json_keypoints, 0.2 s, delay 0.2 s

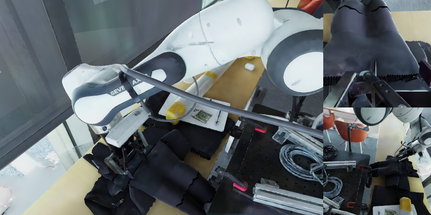R 560 286 133, -54 0 -84, -1 100 1, 68. Camera 298 551 747, 40 -60 -69, -83 -55 0
{"arm": {"points": [624.7, 285.3, 234.4, 560.4, 241.8, 132.9, 559.8, 329.5, 133.6]}}

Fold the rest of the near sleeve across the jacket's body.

{"arm": {"points": [543.1, 281.6, 275.0, 498.0, 237.8, 163.9, 497.3, 324.9, 164.0]}}
